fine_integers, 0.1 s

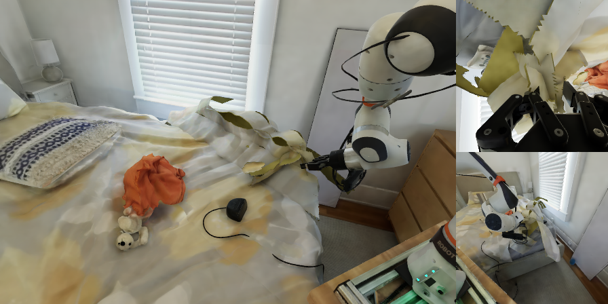R 506 23 140, 74 36 -57, -35 93 12, 42. Camera -68 646 712, 75 -35 -56, -40 -91 4
50602,2253,14044,-3304,21725,3383,4232

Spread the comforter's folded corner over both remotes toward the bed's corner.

50703,2496,14443,-3215,21750,3049,2236
